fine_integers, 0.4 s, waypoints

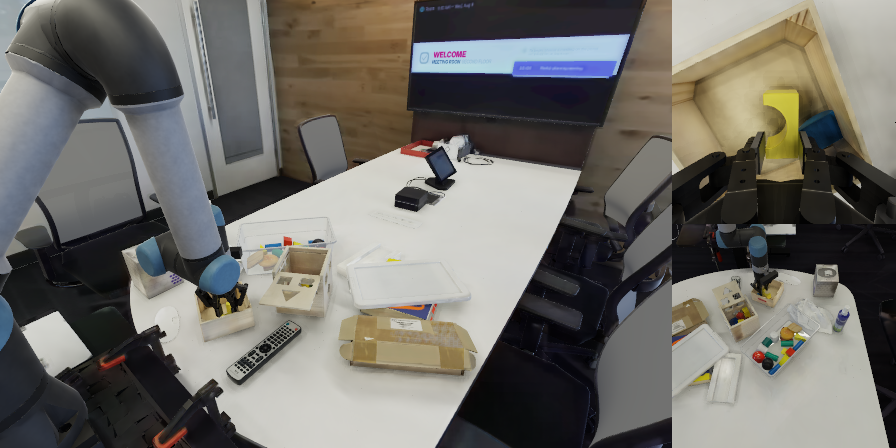R 412 169 43, 1 -1 -100, 65 -76 1, 29. Camera 65 -487 651, 70 55 -46, 62 -79 -1
41212,16859,4289,29396,10814,79,2940

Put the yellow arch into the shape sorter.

44282,15337,14599,29542,10409,75,19
